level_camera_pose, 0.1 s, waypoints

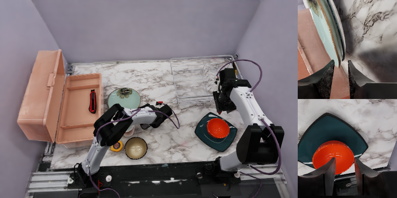R 361 786 443, 18 95 25, 98 -20 4, 34. L -100 887 489, -52 52 68, 29 85 -43, 26. Camera 924, -1 84 55, 100 1 0
R590697361518595525598480504034 L475722372448552568529585457026

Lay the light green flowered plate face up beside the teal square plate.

R590696361518595526598480504034 L476721374448552568532585459026
